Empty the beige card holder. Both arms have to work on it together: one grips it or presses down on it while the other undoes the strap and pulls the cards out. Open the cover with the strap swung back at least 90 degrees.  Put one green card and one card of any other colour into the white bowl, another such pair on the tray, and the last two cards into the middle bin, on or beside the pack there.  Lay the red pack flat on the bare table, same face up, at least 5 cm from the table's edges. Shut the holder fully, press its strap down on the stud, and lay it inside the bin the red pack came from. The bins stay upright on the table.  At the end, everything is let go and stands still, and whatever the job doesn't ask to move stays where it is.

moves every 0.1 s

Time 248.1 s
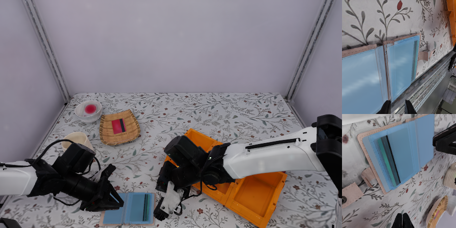C540 R485650341436574520428433518000 L459655329571570495570428499016

R494518493500496504500
R495517493500496504500
R495514493499496503500
R495511493499497503500
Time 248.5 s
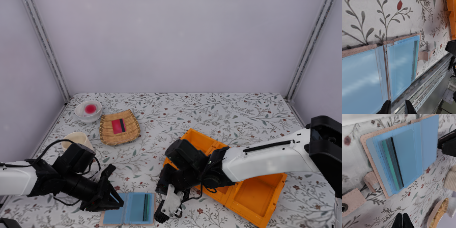C540 R484653341435574519428432516000 L459655329571570495570428499016

R495509493499497502500
R495508493499497502500
R496509493499497502500
R497509494
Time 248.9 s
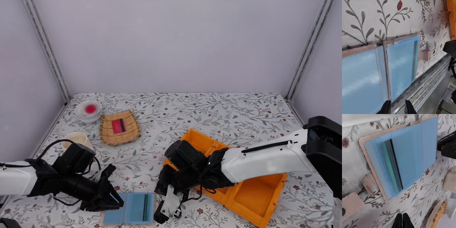C540 R484654340434573518429431516000 L459655329571570495570428499016

R498506495
R498502497
R498498498
R499498499
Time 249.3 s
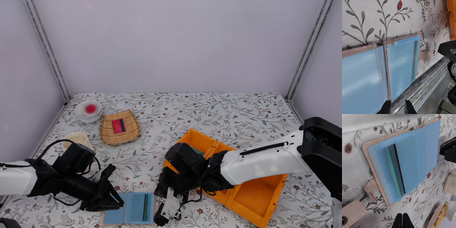C540 R483655339433572517430431515000 L459655329571570495570428499016

hold
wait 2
R495500497499497492514 L488502499500499496495
R490501494499494484509 L476504498500498492495
R484500492498491478515 L466506496500498488495
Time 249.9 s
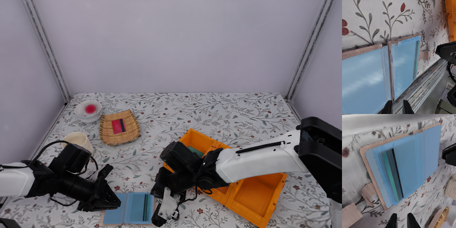C540 R480654338436575514426434512011 L455655330574567497567426501010

R485502491498490474507 L462507494500498486495
R500508493498494477506 L477503492500502489495
R508514492497494474509 L485508488500504492495
R510515491497494471509 L491512486499505494500
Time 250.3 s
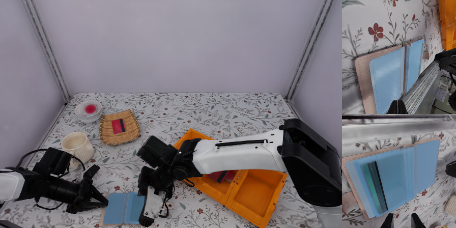C540 R473654336448585507415447506022 L448656331580560500560420501000

R502512493498493471512 L490520487498503497500
R502512492498493472507 L490520491
R514513492498495476500 L495512494
R521516494498498479500 L497509497501501499500
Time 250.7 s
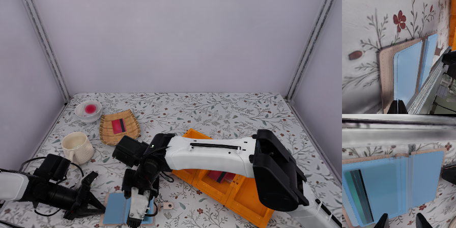C540 R467656335463593503407463500032 L445662329580560497560420501000

R524516497499500483500 L498507497
R517512500500500487500 L497509496
R511510501500500490500 L496509495499500501500
R509509501501500492500 L496508495
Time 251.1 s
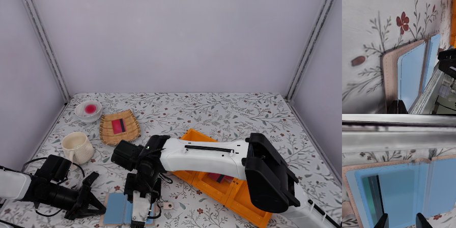C540 R469660334471596501404471500032 L445663329580560497560420500000

R509509500501500494500 L496505495
R510507500501501494500 L496505495
R510507500500501495500 L496505495
R510507500500501495500 L496505495
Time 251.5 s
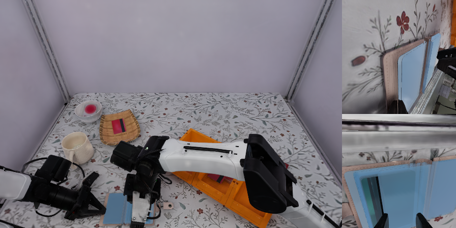C540 R469660334472596502404472500032 L445663329580560497560420499000

R510507500500501495500 L497505495
R510507500500501495500 L497504497
R510507500500501495500 L498504497
R510507500500501495500 L498504497
